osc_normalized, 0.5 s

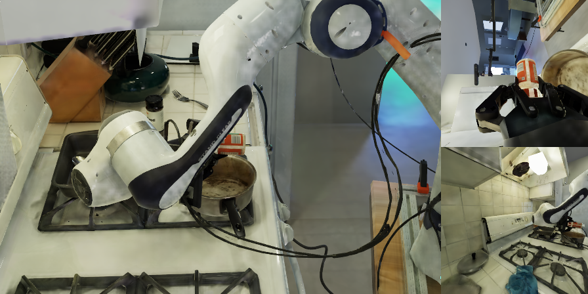R 477 -44 159, -57 -80 -17, 3 19 -98, 44. Camera 293 1054 857, 14 -83 -54, -99 -17 0

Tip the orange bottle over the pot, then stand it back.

[0.001, 0.000, 0.003, -0.010, 0.004, -0.003, 0.91]
